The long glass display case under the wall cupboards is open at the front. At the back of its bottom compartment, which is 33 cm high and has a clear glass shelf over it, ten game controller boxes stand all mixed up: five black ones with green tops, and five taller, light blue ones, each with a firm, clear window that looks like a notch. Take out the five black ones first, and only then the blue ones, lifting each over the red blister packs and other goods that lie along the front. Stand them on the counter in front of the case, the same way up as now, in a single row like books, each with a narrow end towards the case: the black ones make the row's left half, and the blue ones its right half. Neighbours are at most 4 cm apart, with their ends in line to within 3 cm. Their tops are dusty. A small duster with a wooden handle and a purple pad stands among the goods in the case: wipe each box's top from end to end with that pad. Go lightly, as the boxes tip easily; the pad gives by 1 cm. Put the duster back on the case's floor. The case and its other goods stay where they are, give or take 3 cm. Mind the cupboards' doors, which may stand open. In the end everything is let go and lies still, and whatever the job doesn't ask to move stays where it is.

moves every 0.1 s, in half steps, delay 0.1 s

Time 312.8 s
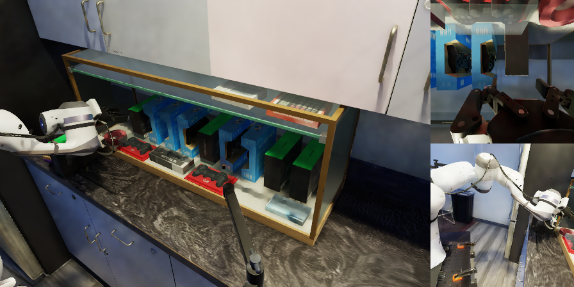C533 R397650543556533576420499560083e330599396

R484542497494492499500
R493538494494494499500
R499528494
R501516496
R500504498
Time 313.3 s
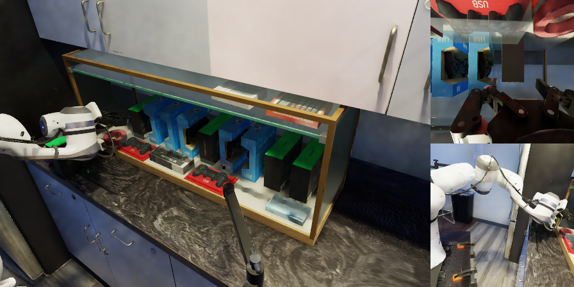C533 R395655543553536577418500557083e330601396

R500496500
R500492500
R500492500
R498494500
R498498498
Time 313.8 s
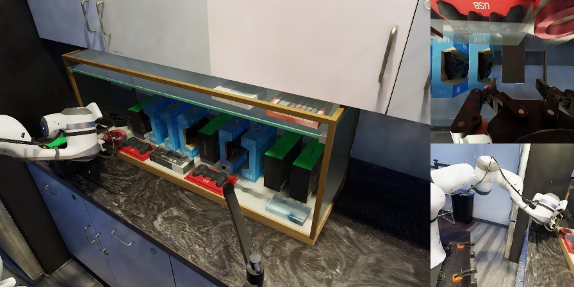C533 R395655543553536577418501557083e330601396

hold
hold
hold
hold
hold
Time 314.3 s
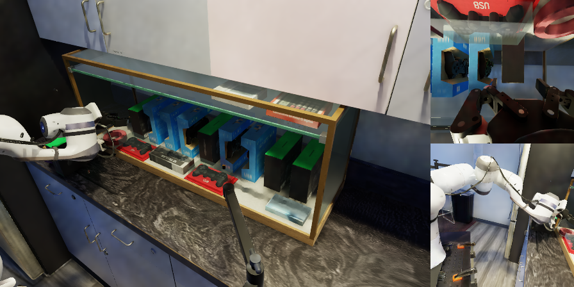C533 R395655543553535577418501557083e330602396

hold
R508502512
R514504521502500498500
R522506531
R527508543504502499500
R529508552507502497500
R529510556507502497500
R528512558
R526512557
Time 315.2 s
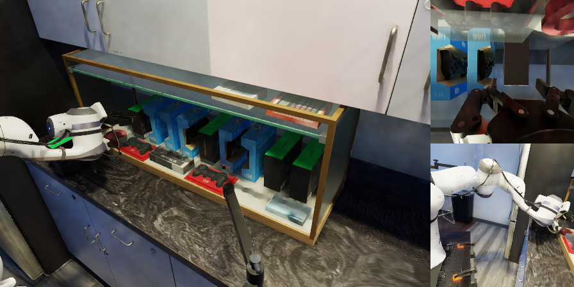C533 R399656547554533577418501557083e334605399

R528508558504500499500
R528504558
R527502553505500497500
R524502550
R519500543
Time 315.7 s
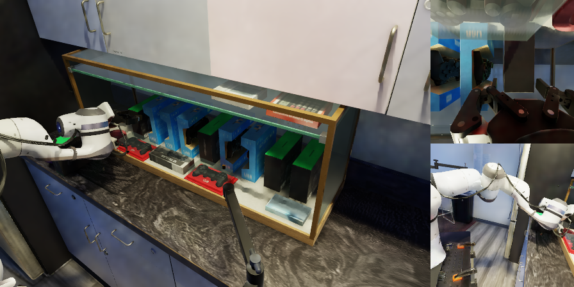C533 R404658554554532578418500557083e343609402

R514500538
R510498529
R509496525
R506494518
R507494516
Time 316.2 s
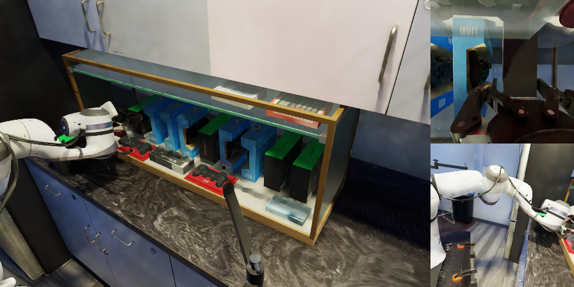C533 R405659557554531579417501556083e348611404

R507496514
R508496512
R506496512
R502496509
R501496504
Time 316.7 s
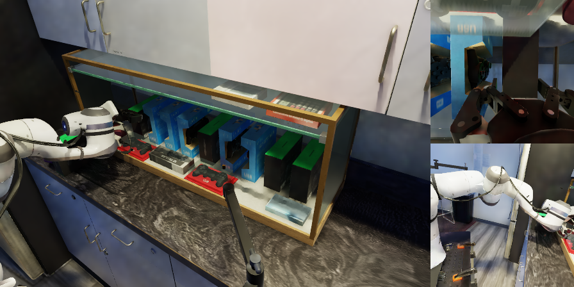C533 R406659559554530578418501557083e350612404

hold
hold
hold
hold
R498502498500500500460
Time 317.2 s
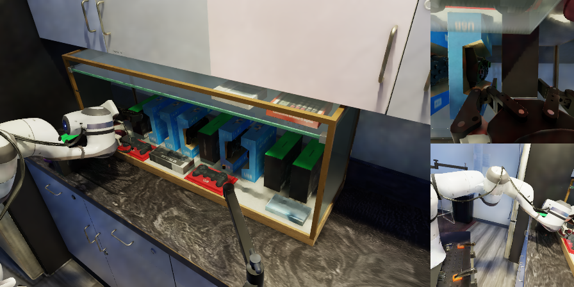C533 R406658559554530578418500557083e351612404

R500502498500500500460
R500502498500500500460
R500502498500500500460
R500502498500500500460
R500502498500500500460
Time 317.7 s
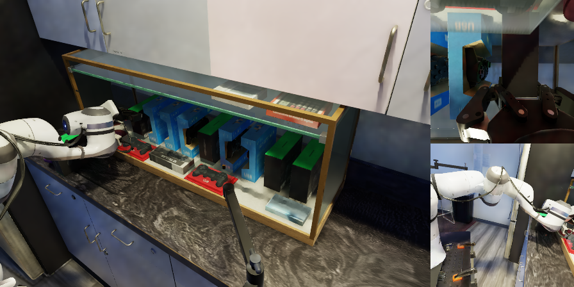C533 R406658559554530578418500557062e351612404

R500502498500500500460
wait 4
R500486498502502498490
R498470498
R498452498505502497490
R497434497507502495490
R493420494507502495490
R490414490509502498490
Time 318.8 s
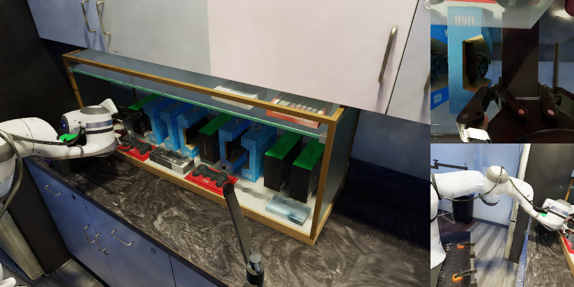C533 R406655559555528579418502557062e349611404

R485416484506502499490
R482418480506504501490
R476422472506504501490
R473426467
R469434462
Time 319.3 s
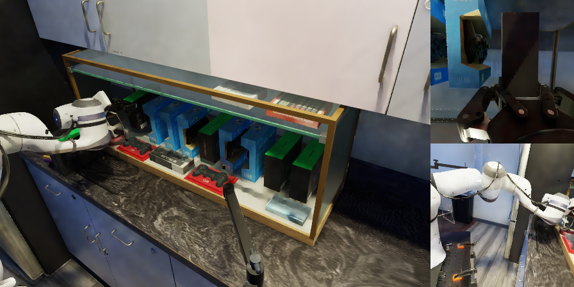C533 R403644558557524579419502558062e344607402

R466440458502504502490
R462446450
R459450446
R454456440499504506490
R449462435499504506490
